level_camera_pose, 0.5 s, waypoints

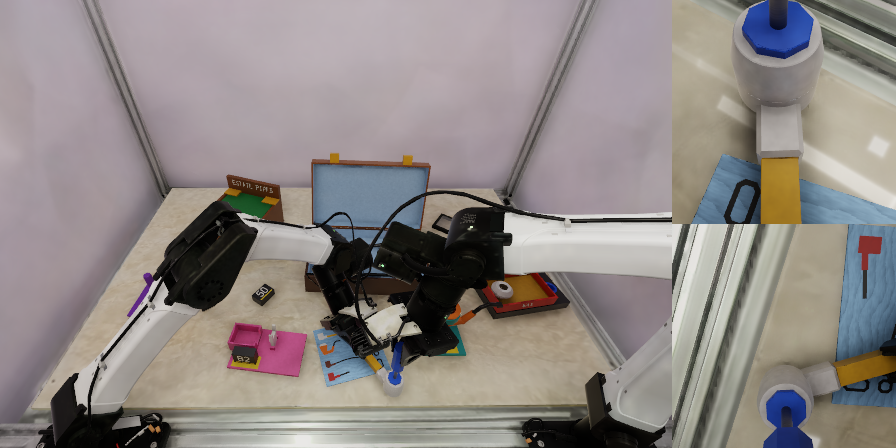R 113 505 272, -25 96 -12, -36 2 93, 21. L 63 618 339, 43 61 -66, -83 -2 -56, 13. Camera 638, 1 65 76, 100 -1 0
R528626318475596488464502593021 L516654335543561434417498444013

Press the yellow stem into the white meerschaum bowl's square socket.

R530630319481598489465504593000 L516655335543561434418498443000
